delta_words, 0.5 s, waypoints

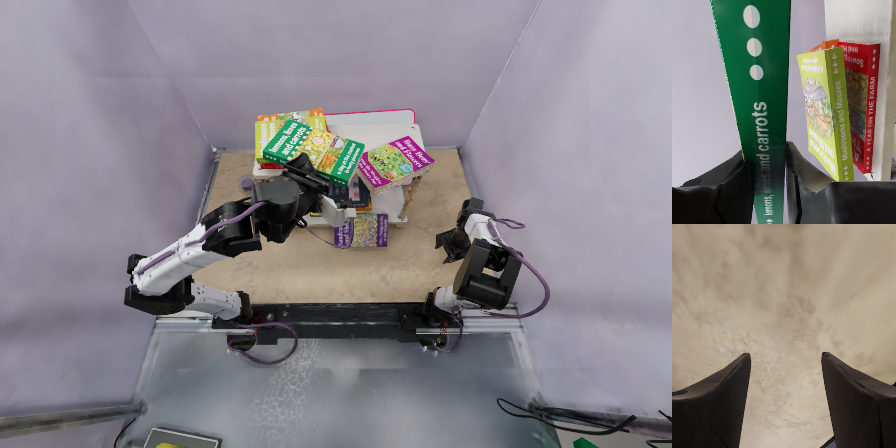R 375 902 386, 13 99 4, 29 0 -96, 53. L -69 455 409, 41 19 89, -13 98 -15, 21. Camera 952, -1 87 49, 100 1 0

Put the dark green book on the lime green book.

R right 0 tipaway 0 close 1 L left 20 up 7 away 73 tipaway 2 ccw 11 tipright 1 close 21
